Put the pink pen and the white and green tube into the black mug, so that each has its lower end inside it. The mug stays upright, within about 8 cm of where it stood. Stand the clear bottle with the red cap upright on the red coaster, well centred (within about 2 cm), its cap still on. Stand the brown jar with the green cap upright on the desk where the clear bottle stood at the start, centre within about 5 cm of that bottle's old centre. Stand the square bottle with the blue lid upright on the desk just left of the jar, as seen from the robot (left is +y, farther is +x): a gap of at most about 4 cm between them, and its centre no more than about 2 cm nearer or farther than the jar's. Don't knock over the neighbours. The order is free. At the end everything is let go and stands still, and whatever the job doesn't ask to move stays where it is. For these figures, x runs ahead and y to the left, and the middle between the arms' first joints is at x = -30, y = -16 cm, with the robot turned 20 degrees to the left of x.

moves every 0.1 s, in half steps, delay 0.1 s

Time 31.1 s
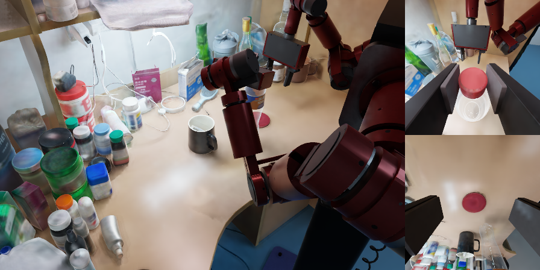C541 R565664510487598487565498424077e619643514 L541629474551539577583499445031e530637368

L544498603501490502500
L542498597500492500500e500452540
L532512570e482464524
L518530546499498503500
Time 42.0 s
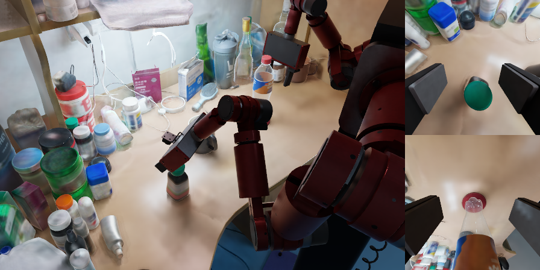C541 R565664510487598487565498424077e619643514 L467664412443579522536500593069e528650350

L382518506501440504506
L374520509501438504500
L393516508499448503500
L413510507499458503500
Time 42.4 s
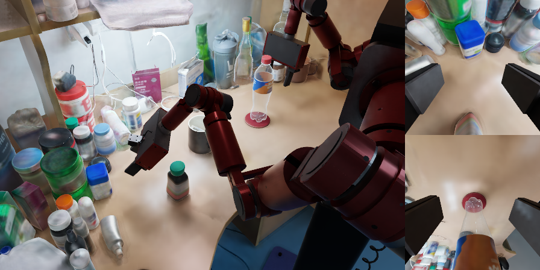C541 R565664510487598487565498424077e619643514 L442669413437578495493501600074e520638361

L444504506499472503500
L466498503499484503500
L484500501501492502500
L496498501
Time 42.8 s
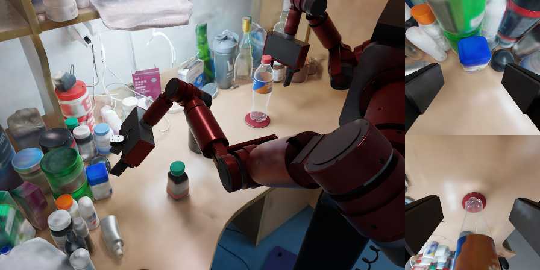C541 R565664510487598487565498424077e619643514 L434670413437576486479500598074e514628367

hold
hold
L489506498
L478510495
L457520490500502500500
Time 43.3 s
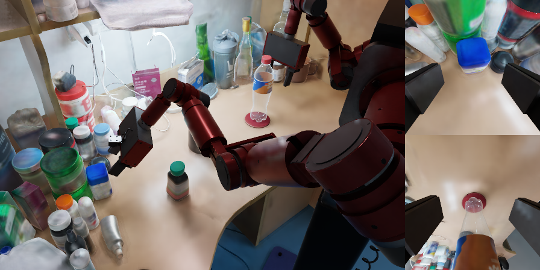C541 R565664510487598487565498424077e619643514 L432671413437577487479500598074e512626367

L442530488
L447534485
L458534487
L473528492
